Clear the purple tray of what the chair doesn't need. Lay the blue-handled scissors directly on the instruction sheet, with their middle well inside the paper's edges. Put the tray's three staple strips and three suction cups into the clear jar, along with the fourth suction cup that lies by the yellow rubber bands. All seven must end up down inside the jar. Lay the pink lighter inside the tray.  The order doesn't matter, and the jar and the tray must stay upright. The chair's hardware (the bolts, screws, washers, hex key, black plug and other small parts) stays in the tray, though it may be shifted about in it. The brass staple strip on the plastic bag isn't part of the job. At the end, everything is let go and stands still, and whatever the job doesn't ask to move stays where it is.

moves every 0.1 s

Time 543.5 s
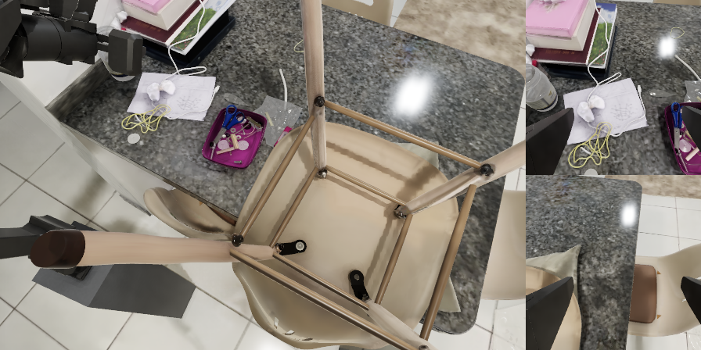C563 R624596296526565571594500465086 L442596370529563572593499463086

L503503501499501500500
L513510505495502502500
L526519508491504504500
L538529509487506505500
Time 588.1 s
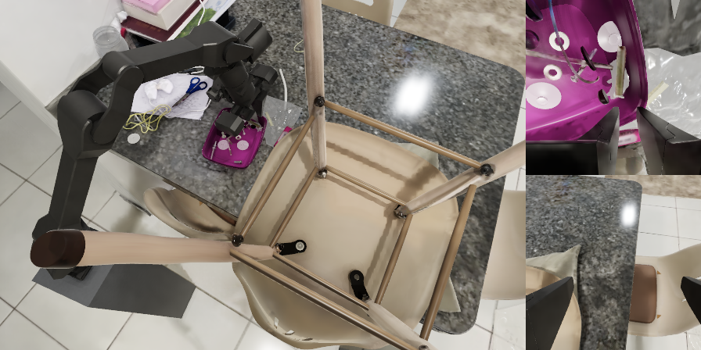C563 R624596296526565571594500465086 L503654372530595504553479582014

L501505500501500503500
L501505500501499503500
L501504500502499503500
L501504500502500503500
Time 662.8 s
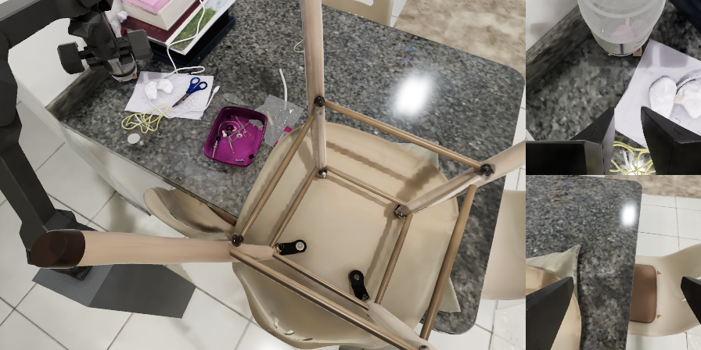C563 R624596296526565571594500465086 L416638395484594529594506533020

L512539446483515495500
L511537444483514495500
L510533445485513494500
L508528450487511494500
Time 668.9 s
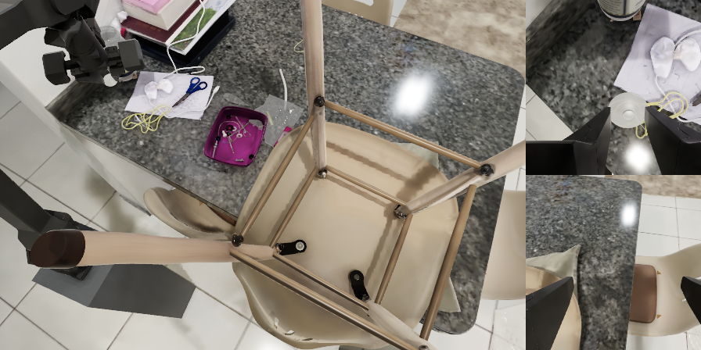C563 R624596296526565571594500465086 L416630385487594531595503530026

L490484548510490503500
L489483551511489503500
L487484552511488503500
L486485549511488503500
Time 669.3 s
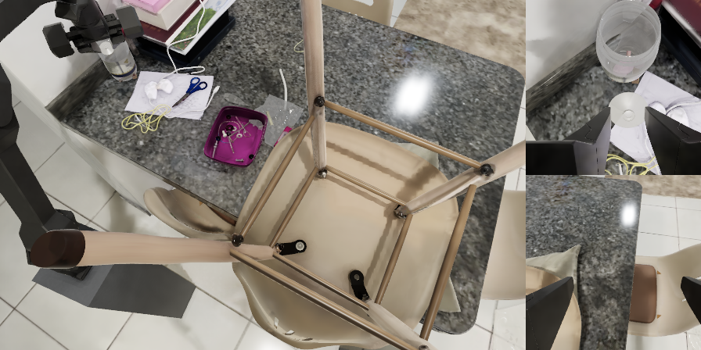C563 R624596296526565571594500465086 L412625405478588542590502544026

L487487544510489503500
L489491536509490502500
L491493527507492501500
L494497516504495501500
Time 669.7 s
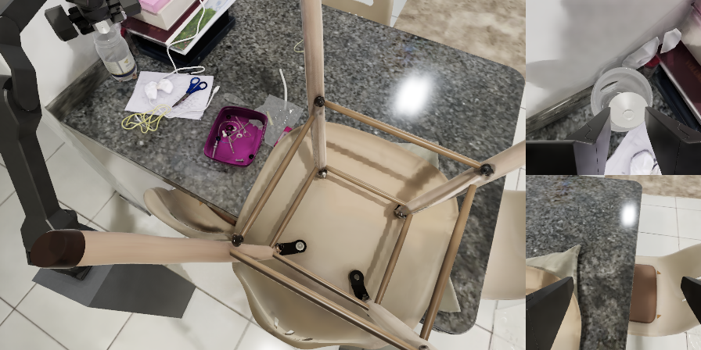C563 R624596296526565571594500465086 L408622418470582548583499555026

L498498507
hold
hold
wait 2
L499506502
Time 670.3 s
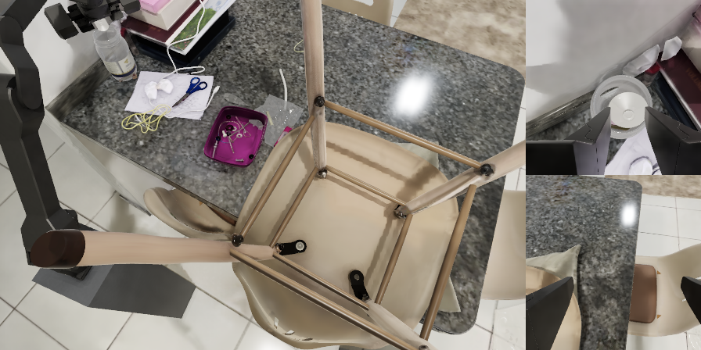C563 R624596296526565571594500465086 L408622420469582548583499556026

L497516506
L497520506
L498512503
L500503501
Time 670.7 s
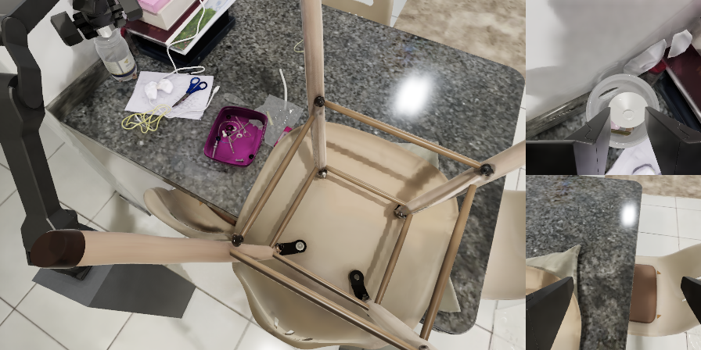C563 R624596296526565571594500465086 L407627421468582548583499556026

hold
hold
hold
hold
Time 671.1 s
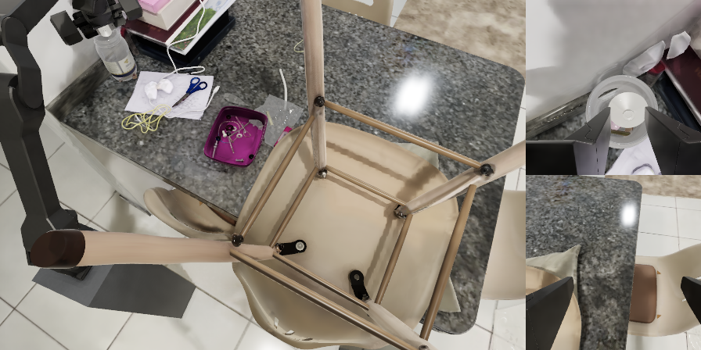C563 R624596296526565571594500465086 L407627421469582548583498556026

L500501500500500500511
L500501500500500500511
L500500500500500500505
hold
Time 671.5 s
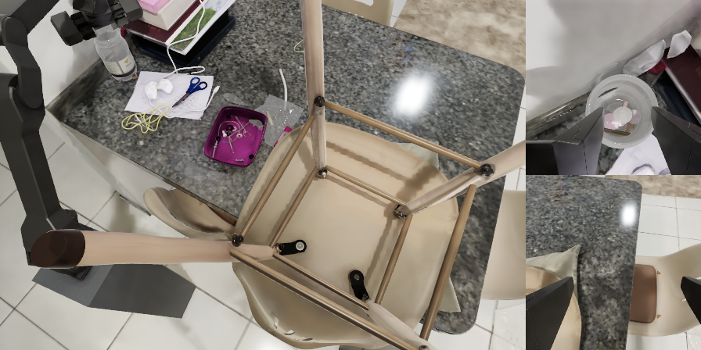C563 R624596296526565571594500465086 L407627421469582548583499556037

hold
hold
hold
hold
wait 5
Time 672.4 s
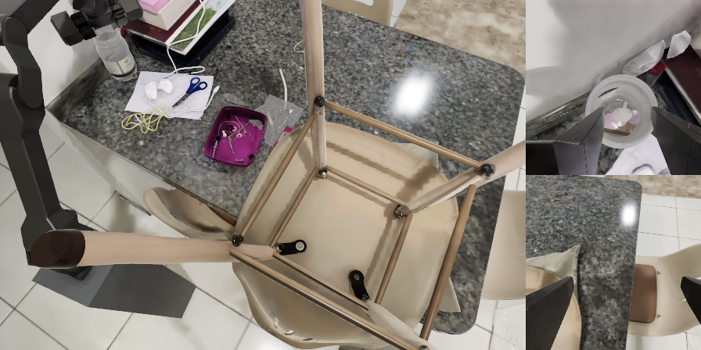C563 R624596296526565571594500465086 L407627421469582548583498556037

L507487488501501500540
L514474477501501499540
L511479482501501499535
L504492494500500500514
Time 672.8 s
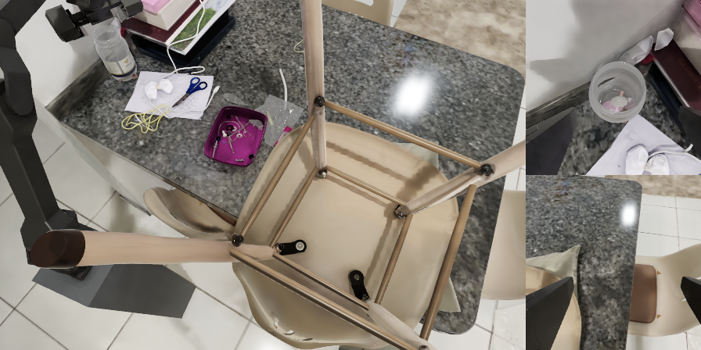C563 R624596296526565571594500465086 L411620416470581550583497555084

L499502500
hold
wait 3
L502500500
L507503500499504500500
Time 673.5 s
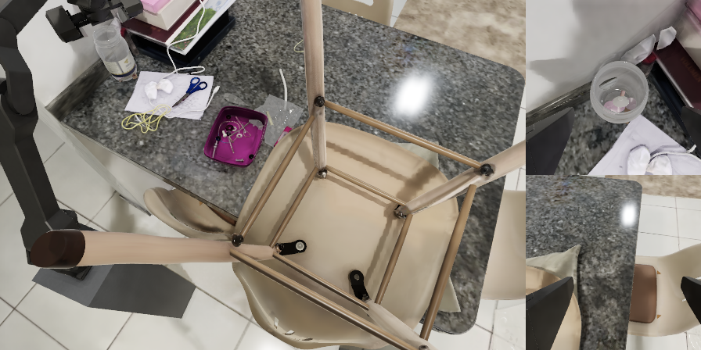C563 R624596296526565571594500465086 L411620416470582549584498555086

L514505501497509501500
L523509501495514502500
L531511502494518502500
L537514501492522502500
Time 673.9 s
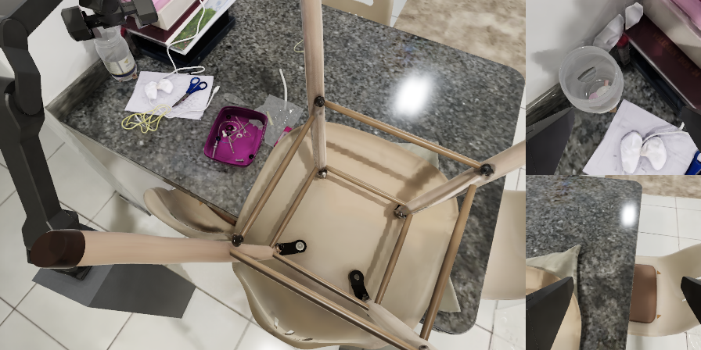C563 R624596296526565571594500465086 L421624416478584549593503537086

L542516499491526503500
L548517496491529503500
L552518494492531503500
L556520492492534503500
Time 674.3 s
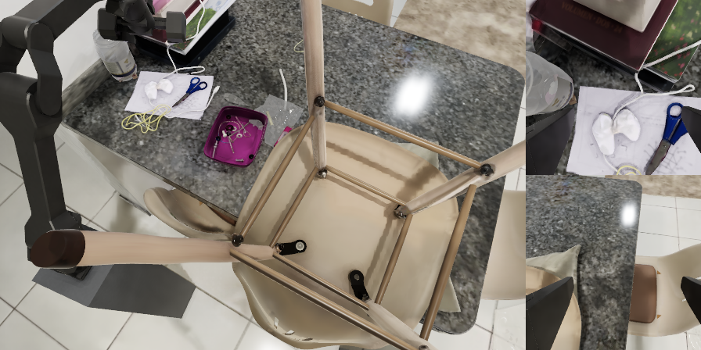C563 R624596296526565571594500465086 L440631414494590544600508496086

L558520488492536503500
L561521484493538503500
L561520480494539502500
L562520476494541501500
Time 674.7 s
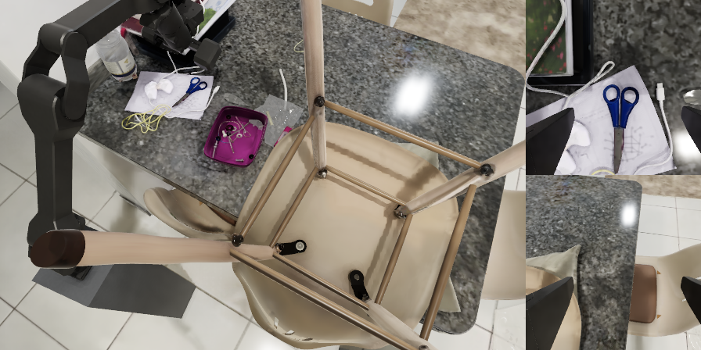C563 R624596296526565571594500465086 L464639406512594533583508445086

L560520473495541501500
L559519470496540500500
L557518467497539499500
L554516465498538498500
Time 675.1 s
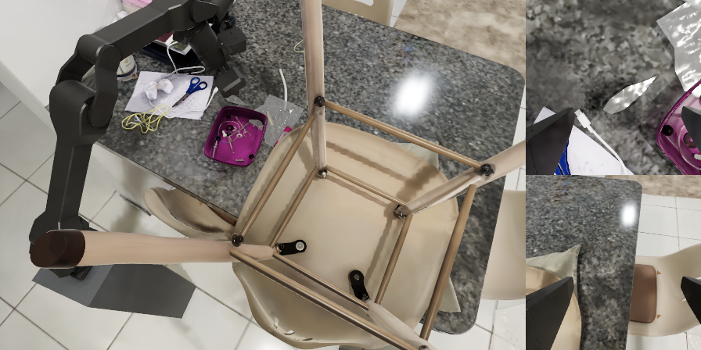C563 R624596296526565571594500465086 L487646394528595516543503410086

L549516464498537498500
L546514463498536497500
L541512463499533496500
L536512465499530495500
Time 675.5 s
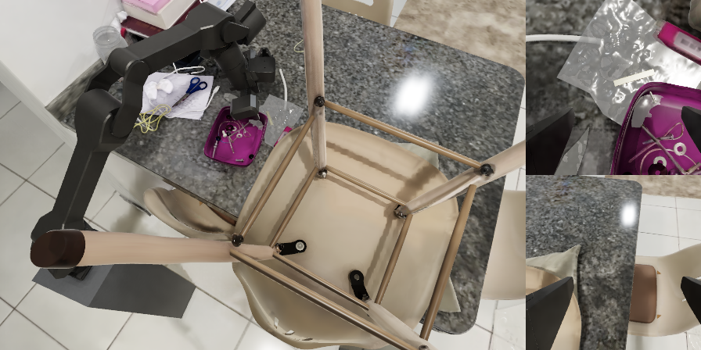C563 R624596296526565571594500465086 L504651379536593498496499400086

L532510467499527495500
L527509471500523496500
L522507475500519496500
L517505479500515496500
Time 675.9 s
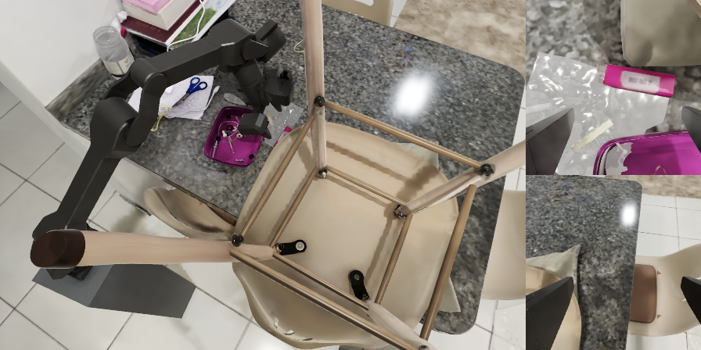C563 R624596296526565571594500465086 L514655367539591485466500406086

L513503485500511497500
L507503491500507499500
L503502497500503500500
L500501500
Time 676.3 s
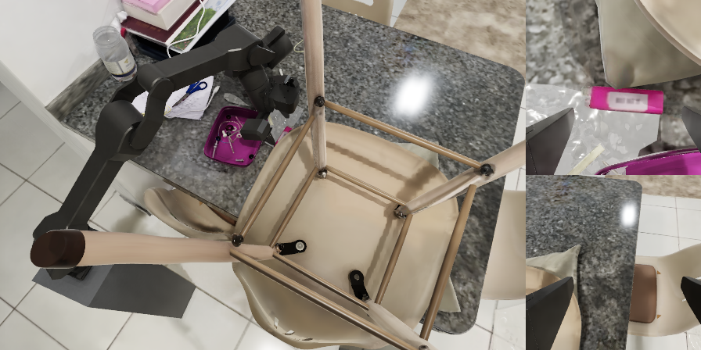C563 R624596296526565571594500465086 L517656364540590482458500409086

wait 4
L501502500
L502503500
L502505499500499499500
L502505500
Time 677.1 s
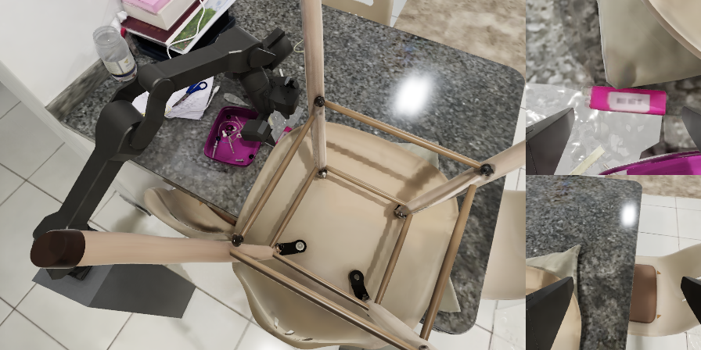C563 R624596296526565571594500465086 L517657364540590482459501409086

L501504499
L501503500
L501504499
L502505499499499500500
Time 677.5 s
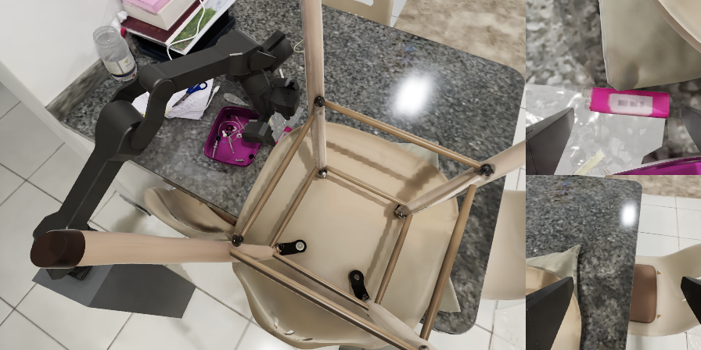C563 R624596296526565571594500465086 L518658364541590483459501409086

L502506499
L501504500
L501504499
L501505500
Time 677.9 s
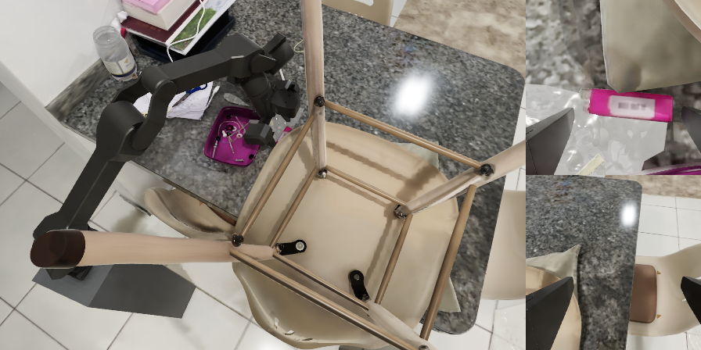C563 R624596296526565571594500465086 L518660364541590483460500408086

L501506499
L501506499
L501505499
L500500500
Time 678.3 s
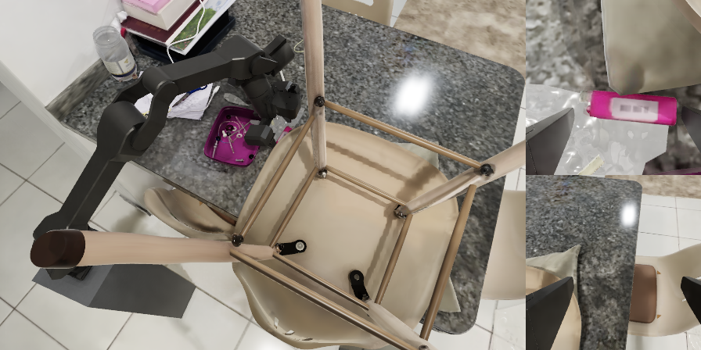C563 R624596296526565571594500465086 L519660364541589483460501408086

L500500500
hold
L500502500
L500502500
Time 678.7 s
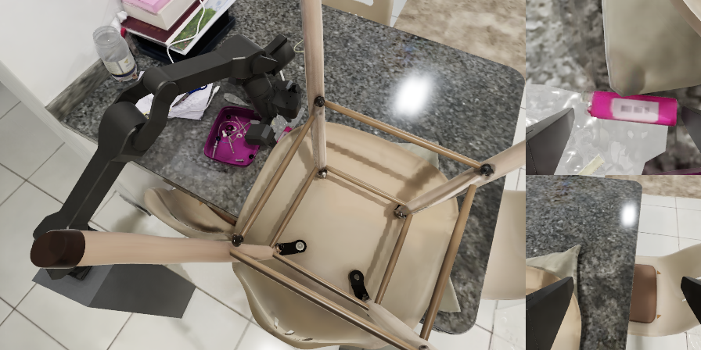C563 R624596296526565571594500465086 L519660364541589483460501408086

L499502499
hold
hold
hold
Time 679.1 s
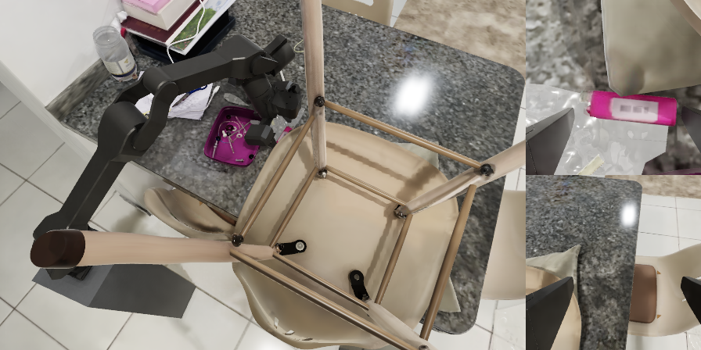C563 R624596296526565571594500465086 L519660364541589483460501408086

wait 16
L501499500501501499500
L502497500502502499500
L503498499503504499500
L504499499504506499500
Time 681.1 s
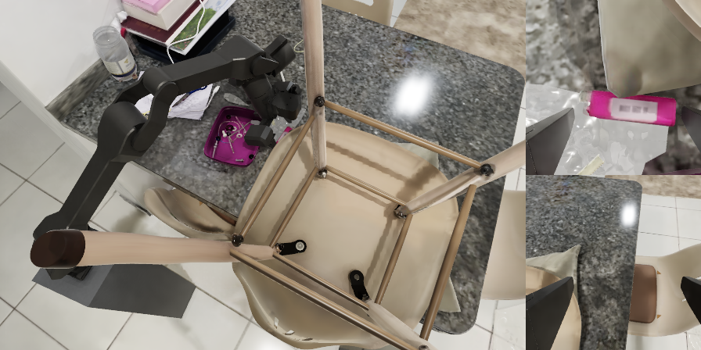C563 R624596296526565571594500465086 L519660364541590483457502410086

L504499499503505499500
L504501499502503499500
L503502498501503499500
L502501499
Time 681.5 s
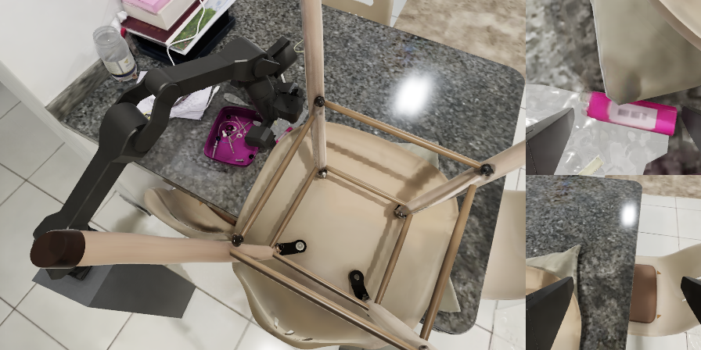C563 R624596296526565571594500465086 L520661363541590483453505412086

L502500499
hold
L502498500
L502498500
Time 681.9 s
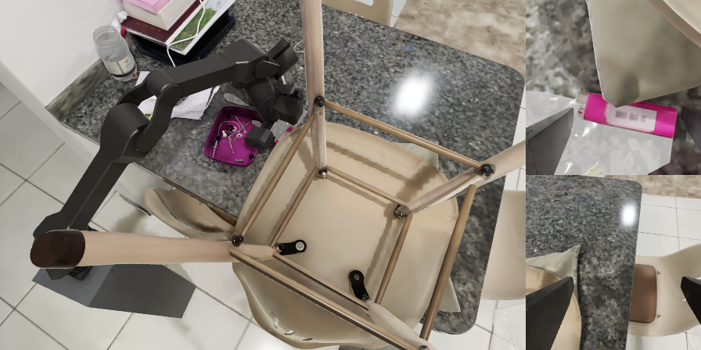C563 R624596296526565571594500465086 L520662363541590483452505412086

L501498501
L501498500
hold
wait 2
L500500500501502499500
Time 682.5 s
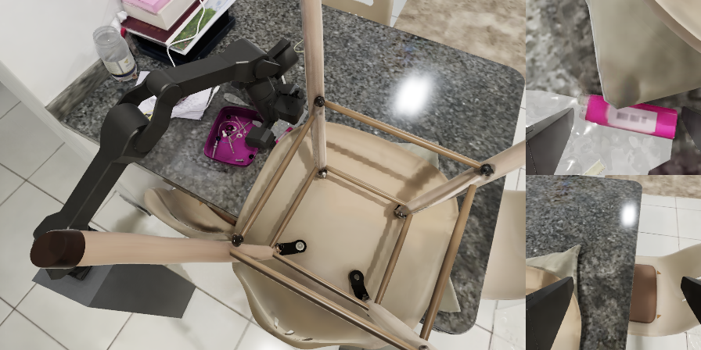C563 R624596296526565571594500465086 L521662363541590483452505412086

L500500500501505499500
L501499500501507499500
L502499500501507498500
L501500500501504499500
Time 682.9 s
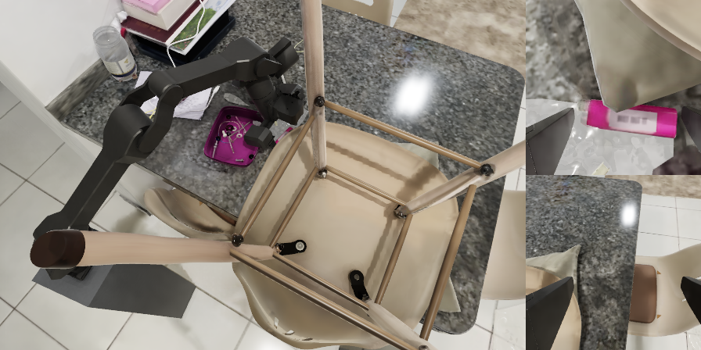C563 R624596296526565571594500465086 L521661363541589481445507417086

hold
hold
hold
hold
hold
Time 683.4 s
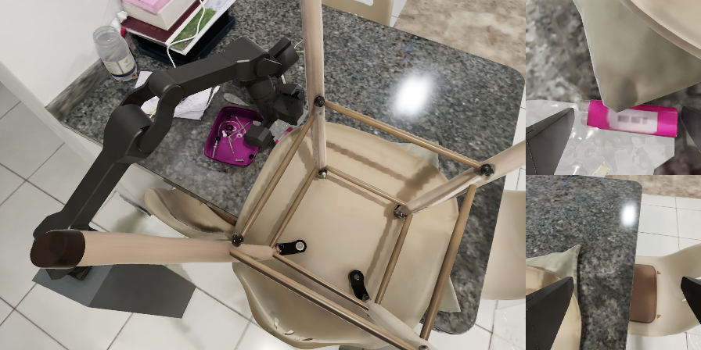C563 R624596296526565571594500465086 L521661363541589481445507417086

L500501500500500500485
L500501500500500500485
L500501500500500500492
L500500500500500500493
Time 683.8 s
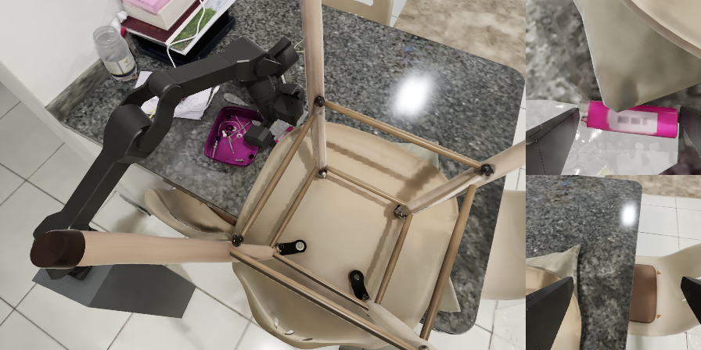C563 R624596296526565571594500465086 L521661363541589481445508417077

L500501500500500500493
L500501500500500500494
L500500500500500500504
hold
L500498500
L500496500
L495490499
L491483498
L487479497
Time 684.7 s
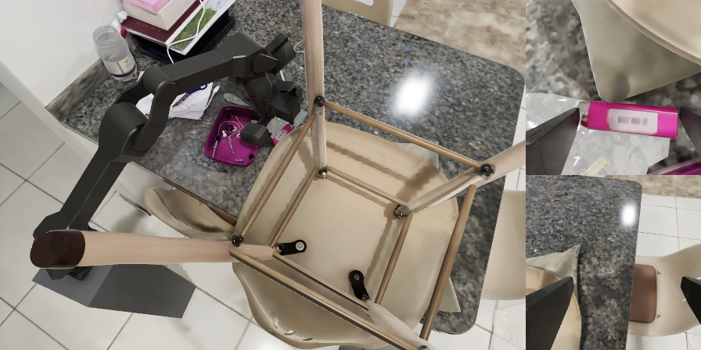C563 R624596296526565571594500465086 L518658363541589481445507417077

L484477497
L483478496
L482478496
L489487498
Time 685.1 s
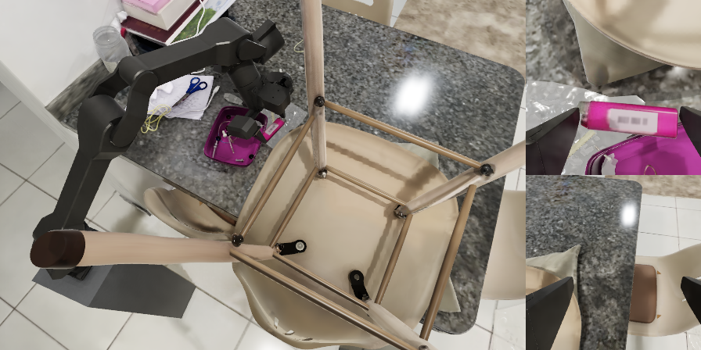C563 R624596296526565571594500465086 L512649361541589481445507417077

L496495500
hold
hold
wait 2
L499499500500499500500
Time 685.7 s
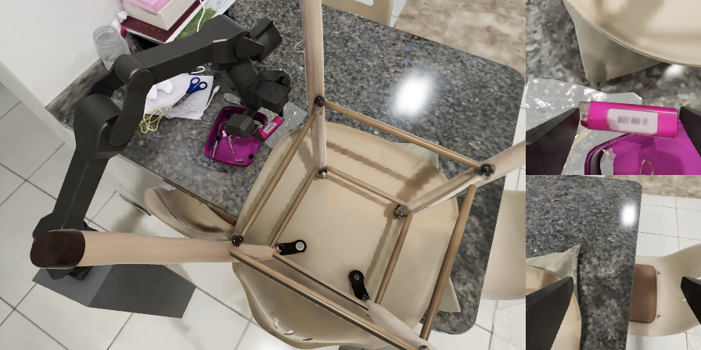C563 R624596296526565571594500465086 L512649361541589481445507417077

L495500501500495500500
L490502502500490500500
L485504501500486501500
L481505500499484501500
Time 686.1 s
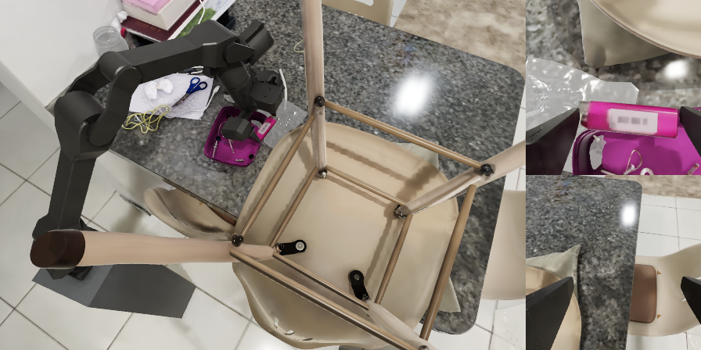C563 R624596296526565571594500465086 L507650361543589487457507410077

L479506499499482500500
L478507497500482499500
L479506496500484499500
L482506496500488499500
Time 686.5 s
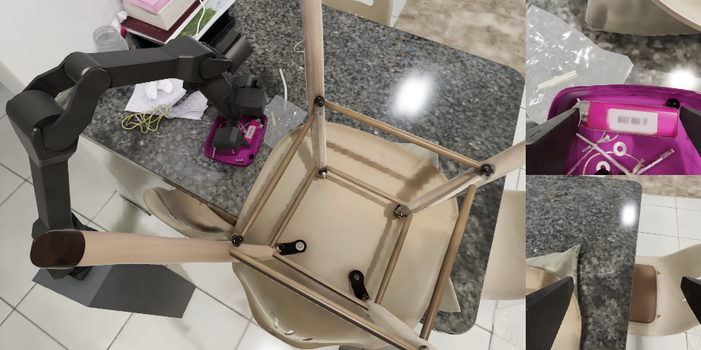C563 R624596296526565571594500465086 L499652360545589497479507402077

L488504496500492500500
L495501499500497500500
hold
hold
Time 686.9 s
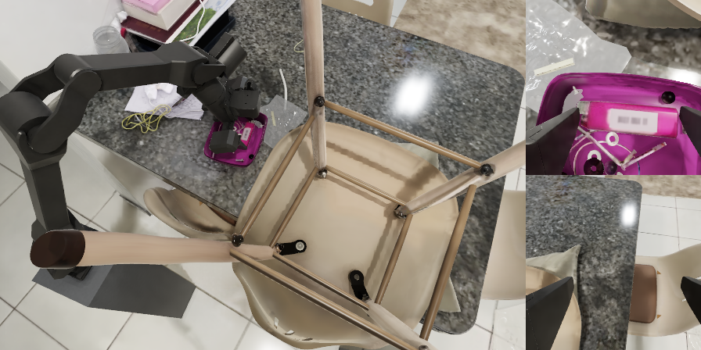C563 R624596296526565571594500465086 L497652360545589499483507402077

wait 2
L500502500
L500503500
L499504501
L499505501
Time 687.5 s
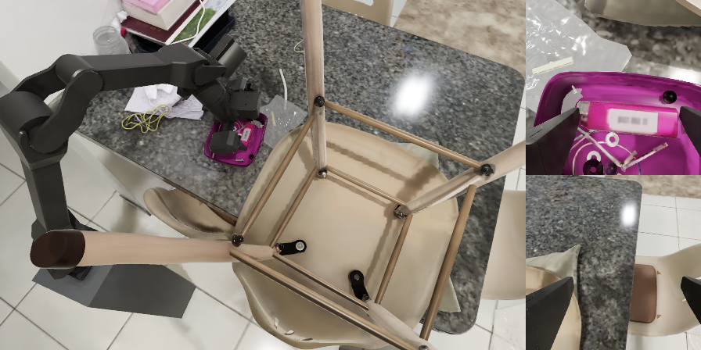C563 R624596296526565571594500465086 L497654360545589499483507402077

L500505501
L500505500
L500503500
L500503500
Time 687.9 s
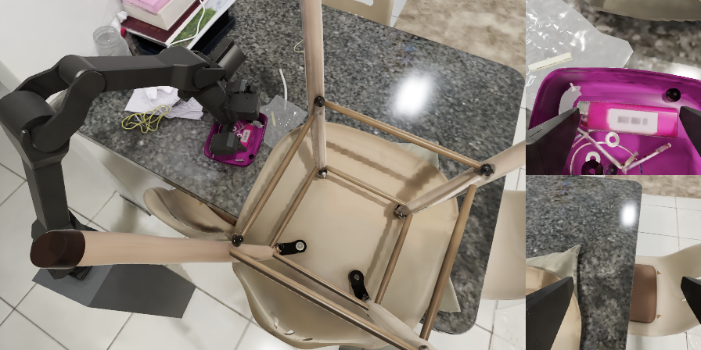C563 R624596296526565571594500465086 L497655360545589499484507402077

L500503501
L500504501
L500505500
L499505500500499500500
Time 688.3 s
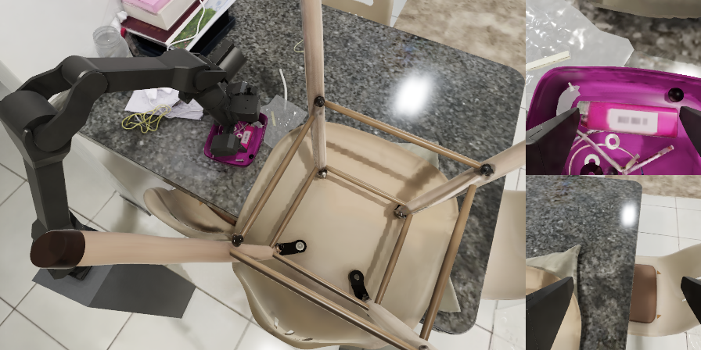C563 R624596296526565571594500465086 L497657360545589499483507402077

L499505500
L500505500
L500505500
L500505500
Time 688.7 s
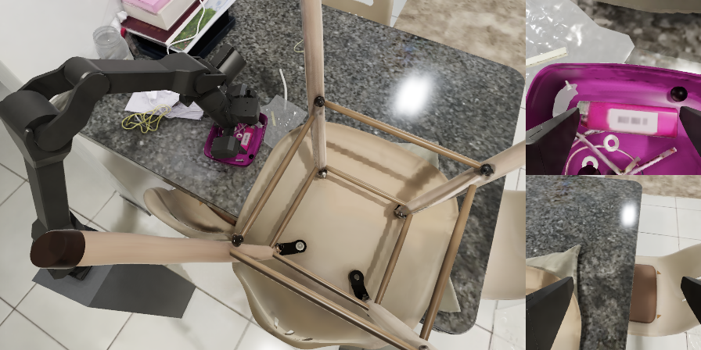C563 R624596296526565571594500465086 L497659360545589499484507402077

L500505500
L500504500
L500505500
L500503500
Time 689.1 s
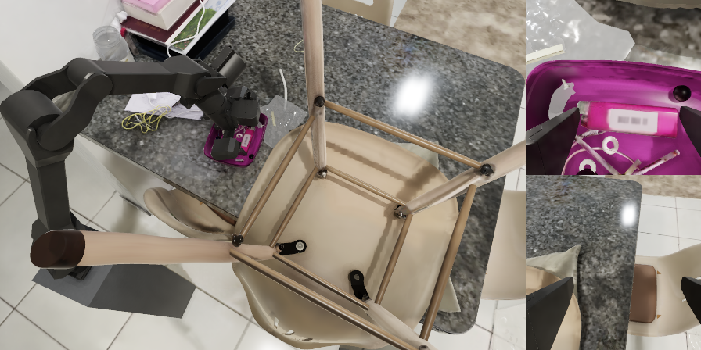C563 R624596296526565571594500465086 L497660360546589499484507402077

L500501500
hold
hold
L500500500500500500514
L500501500500500500510
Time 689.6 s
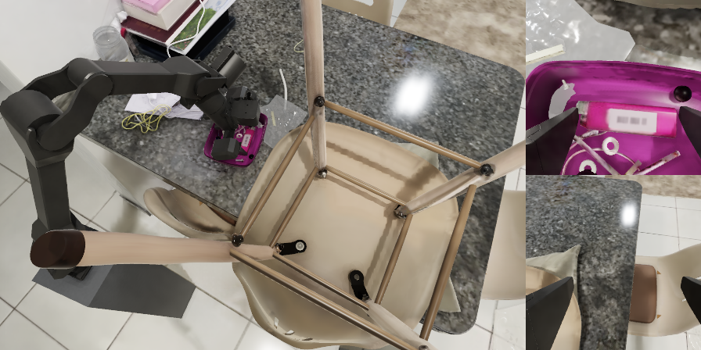C563 R624596296526565571594500465086 L497660360546589499484508402083

L500500500500500500507
hold
hold
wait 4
L495478501
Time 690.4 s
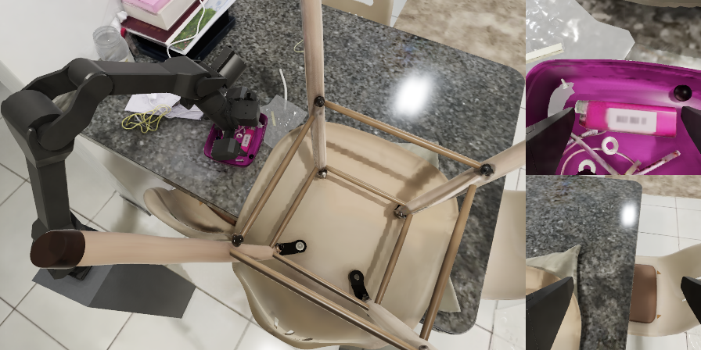C563 R624596296526565571594500465086 L496660360545589499484507402085

L489455502
L487442504
L487442504
L493466502
